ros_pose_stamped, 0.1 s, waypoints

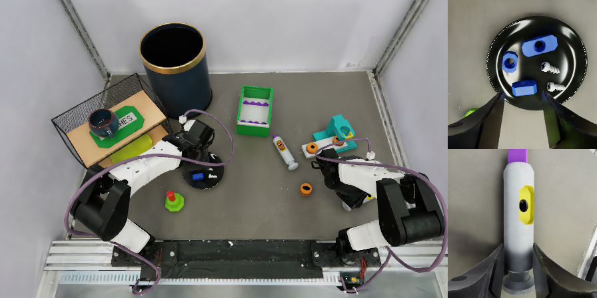R 170 -374 24, 6 -74 -67, -85 -39 36, 32. L 276 158 72, 45 4 -89, 9 -100 0, 47. Camera -157 31 965, 48 3 -87, 1 -100 -3
right_pose: {position: {x: 0.1696, y: -0.3742, z: 0.0243}, orientation: {x: 0.806, y: -0.434, z: 0.218, w: 0.340}}
right_gripper: {position: 0.0320}
left_pose: {position: {x: 0.2762, y: 0.1583, z: 0.0724}, orientation: {x: -0.972, y: -0.045, z: -0.232, w: 0.012}}
left_gripper: {position: 0.0470}

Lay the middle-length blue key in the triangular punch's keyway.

right_pose: {position: {x: 0.1695, y: -0.3742, z: 0.0243}, orientation: {x: 0.805, y: -0.433, z: 0.219, w: 0.341}}
right_gripper: {position: 0.0000}
left_pose: {position: {x: 0.2633, y: 0.1559, z: 0.0676}, orientation: {x: -0.996, y: -0.045, z: -0.079, w: -0.009}}
left_gripper: {position: 0.0467}
